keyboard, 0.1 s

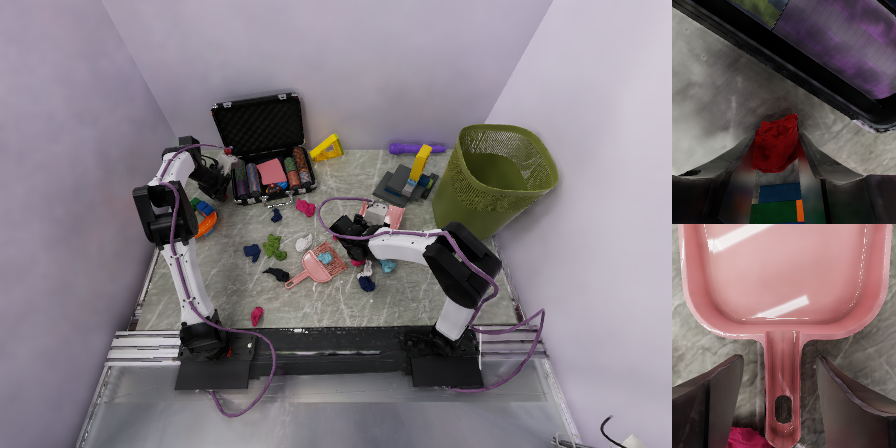R 130 815 445, 35 59 73, 92 -7 -38, 56. L -394 833 617, 27 91 30, 74 0 -67, 30. Camera 858, 2 86 52, 100 -2 0

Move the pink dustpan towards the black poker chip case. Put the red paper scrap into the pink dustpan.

L> x30
